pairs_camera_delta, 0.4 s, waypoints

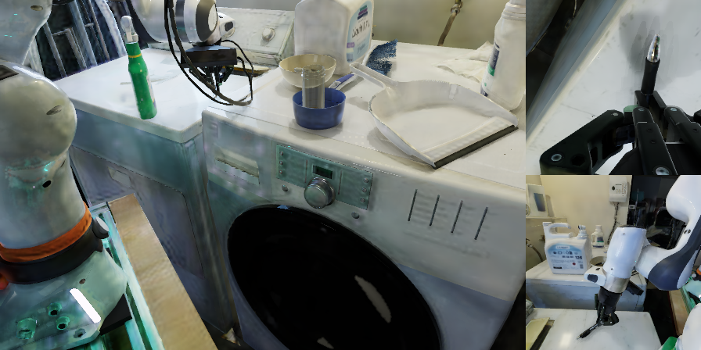R -141 -261 1086, 7 61 79, -100 5 4, 10. Camera 349, -8 -82 -57

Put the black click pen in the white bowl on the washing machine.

position x=+88 y=-82 z=-160 rotation rx=-6.2 ry=+8.3 rz=+16.4 grip=-10
